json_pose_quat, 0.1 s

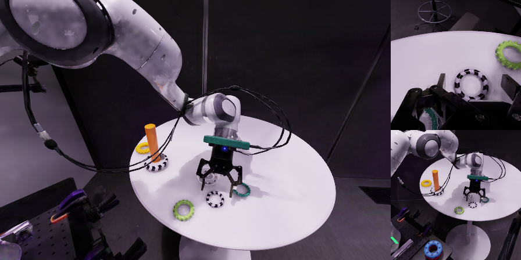R 527 -226 32, -63 -35 -69, -51 86 2, 84. Camera 254 -418 454, 60 63 -48, 72 -69 -1
{"arm": {"position": [0.527, -0.226, 0.032], "rotation": [0.381, 0.245, -0.887, 0.094], "gripper": 0.084}}

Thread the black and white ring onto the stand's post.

{"arm": {"position": [0.524, -0.226, 0.020], "rotation": [0.369, 0.237, -0.893, 0.101]}}
